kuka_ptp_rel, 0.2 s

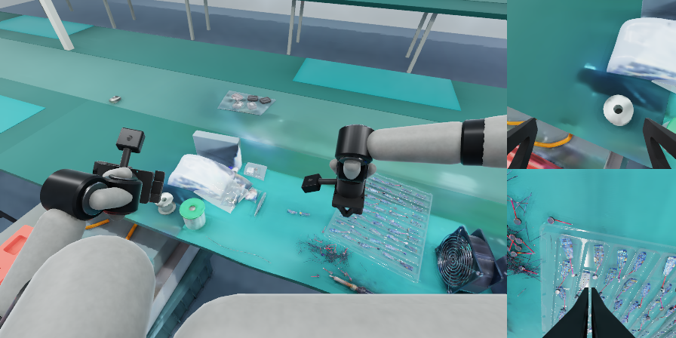R joints -63 36 -83 -95 28 70 -33, 433 -177 63, -6 -17 -98, 93 -36 1, 2. L joints 26 46 32 -149 55 69 19, 454 330 166, 73 14 -66, -2 -97 -23, 89. Torso joints 627. Base. Camera 64 63 599, 70 0 -71, 0 -100 0

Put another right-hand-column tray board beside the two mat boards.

R: PTP_REL {A1 0.00, A2 3.09, A3 -0.01, A4 -1.22, A5 0.59, A6 -0.84, A7 0.53}
R: GRIP(2.0)
SET_base({forward 0.0, left 0.0, turn_left -0.06})
